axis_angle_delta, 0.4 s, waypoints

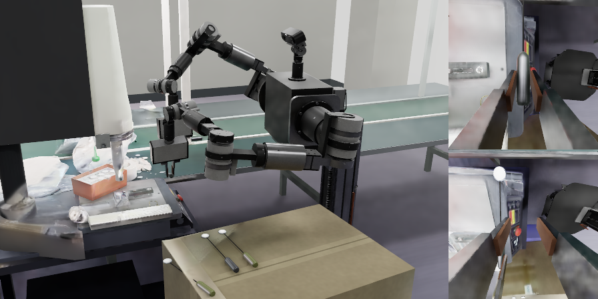R 555 -105 149, -1 9 -100, -99 -15 0, 35. L 596 17 121, -2 -34 -94, -99 -11 6, 17. Base. Camera 748 1786 865, -19 -92 -34, -98 21 0

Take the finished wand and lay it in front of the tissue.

right position: 0.0 0.0 0.0; gripper: 3.4
left position: -4.8 -3.8 0.9; rotation: 0.57 -0.78 0.26 3.4; gripper: 0.0
base: 0.0 0.0 0.0
